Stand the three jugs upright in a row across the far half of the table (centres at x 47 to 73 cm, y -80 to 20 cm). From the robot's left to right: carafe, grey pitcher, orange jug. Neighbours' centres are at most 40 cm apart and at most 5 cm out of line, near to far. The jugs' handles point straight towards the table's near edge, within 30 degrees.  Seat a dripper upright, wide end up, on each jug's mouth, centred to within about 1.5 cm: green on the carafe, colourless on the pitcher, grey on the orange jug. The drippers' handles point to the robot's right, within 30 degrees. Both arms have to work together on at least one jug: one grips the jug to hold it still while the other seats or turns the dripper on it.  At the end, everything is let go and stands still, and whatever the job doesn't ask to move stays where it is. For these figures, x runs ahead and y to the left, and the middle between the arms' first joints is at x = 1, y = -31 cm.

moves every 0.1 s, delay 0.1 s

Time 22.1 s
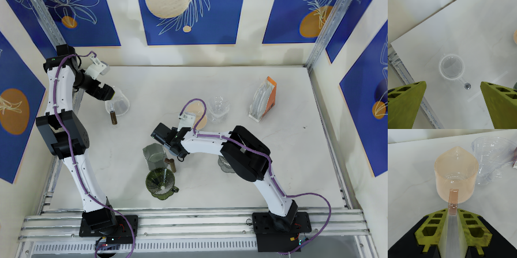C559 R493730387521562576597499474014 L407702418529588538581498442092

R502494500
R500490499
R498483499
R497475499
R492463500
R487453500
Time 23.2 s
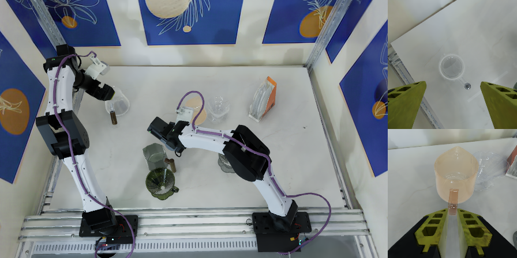C559 R492723389523562575596495474014 L407702418529588538581498442092

R496481498503501503490
R495482499503501503490
R495484499503501503490
R497487499503500503490
R499490500502500502490
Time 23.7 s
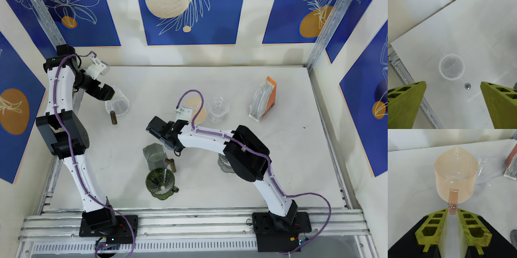C559 R491720388523561576596496473014 L407702418529588538581498442092

R500493500
R501493500
R501495500
R501497500
hold
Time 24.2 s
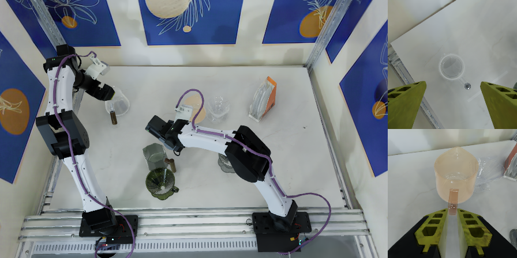C559 R491718388522560577596498473014 L407702418529588538581498442092

R501503499
R501504499
R501504499
R501504499
R501504499
R501504499
R501504499
R501504499
R501503500
R500503500
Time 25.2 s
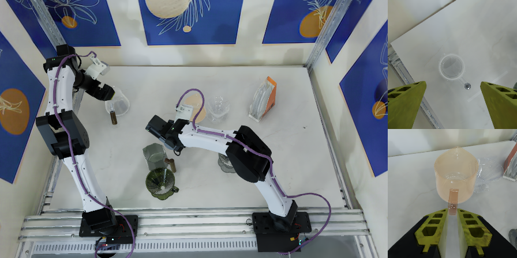C559 R491718388523560577596498473014 L407702418529588538581498442092

hold
hold
R499503506499497500490 L506501488499504504460
R498504512499494500490 L512502476498509508460
R496505520499489501490 L516498464498513513473
R492502528499485504490 L519481462503516517493
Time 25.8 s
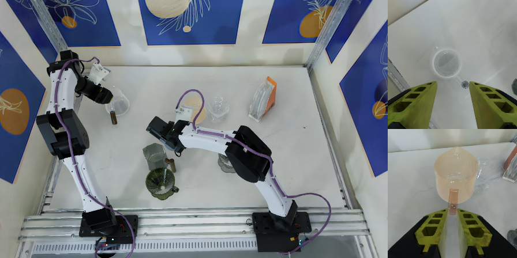C559 R492720388523560576597494476014 L409710412531590530579493440052

R492499535500482507490 L520469464508518519500
R490494539501480509490 L517471464509518520500
R488492537501479510490 L514479464508517520500
R485491535502479510490 L513486464506516520500
R483493527502481510490 L513487464507516519500
